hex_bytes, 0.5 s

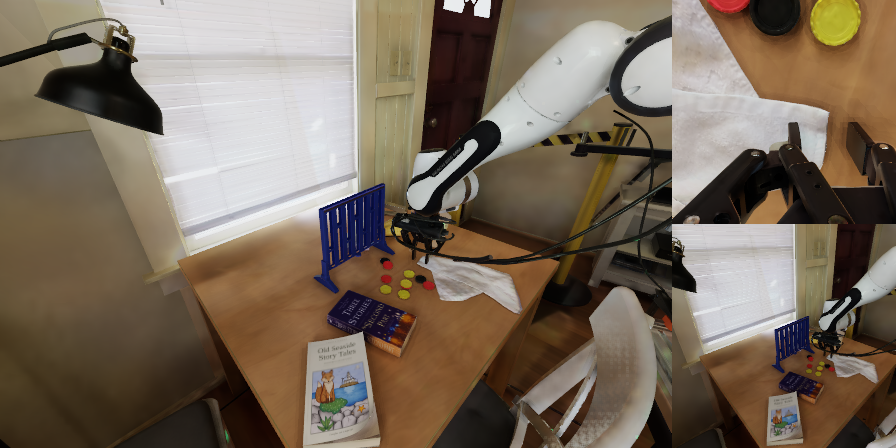R 245 520 729, 1 100 0, -81 0 59, 40. Camera 537, -2 46 89, 100 5 0

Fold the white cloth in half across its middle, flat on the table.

8028088057FE804809FFF
